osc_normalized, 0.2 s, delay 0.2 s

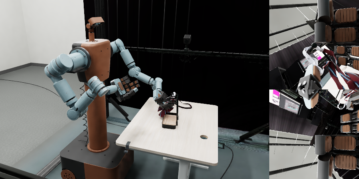R 402 -160 303, 92 17 34, 23 -96 -16, 78, tips -76 -64 115, -94 -153 119, -71 -165 115, -14 -82 61, 5 -92 53. L 597 88 138, 88 -3 47, 2 -100 -9, 51, tips -67 74 106, -83 142 115, -58 148 113, -12 82 61, 8 92 53. Camera 851 -1410 766, -32 88 -34, 94 34 0

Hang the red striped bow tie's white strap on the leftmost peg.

[0.000, 0.000, 0.000, 0.000, 0.000, 0.000, -0.10, 0.000, 0.000, 0.000, 0.000, 0.000, 0.000, 0.000, 0.000, 0.000, 0.000, 0.000, 0.000, 0.000, 0.000, 0.000, 0.002, 0.003, -0.001, 0.005, 0.004, 0.003, -0.43, -0.020, -0.047, 0.030, -0.061, 0.130, -0.015, -0.062, 0.144, -0.022, 0.000, 0.000, 0.000, 0.000, 0.000, 0.000]
